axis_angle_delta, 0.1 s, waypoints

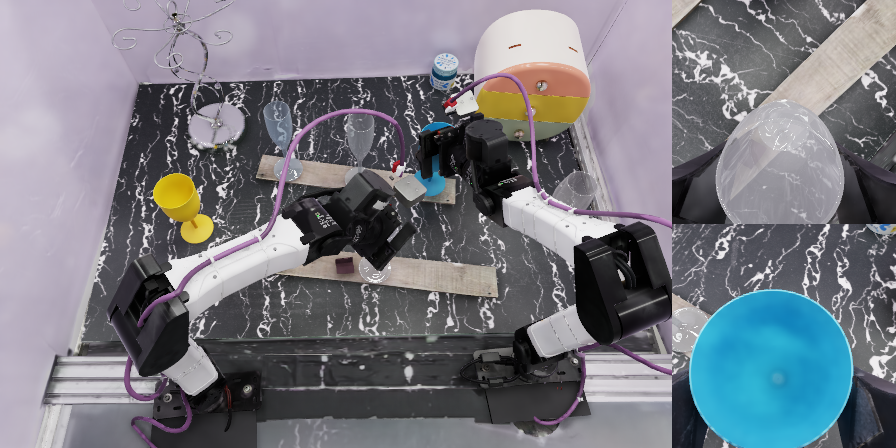R 417 -184 157, 89 26 -38, 28 -96 0, 77. L 223 -43 153, 37 -55 -75, -83 -55 0, 67. Camera -174 47 962, 47 -1 -88, -8 -100 -3

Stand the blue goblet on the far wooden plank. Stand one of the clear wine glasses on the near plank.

right rotation: 0.63 -0.70 -0.34 0.2; gripper: 6.7
left position: 0.2 -1.0 0.1; rotation: -0.77 -0.43 -0.47 2.7; gripper: 5.6
